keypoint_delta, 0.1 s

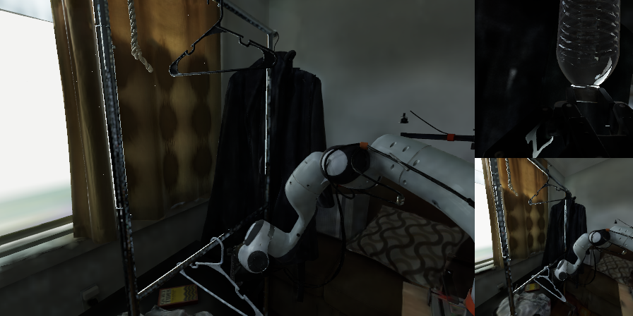R 2 615 980, -18 41 89, -98 1 -20, 28. Camera 838, 0 19 98, 100 1 0

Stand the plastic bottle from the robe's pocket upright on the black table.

R488507507461503493517502503
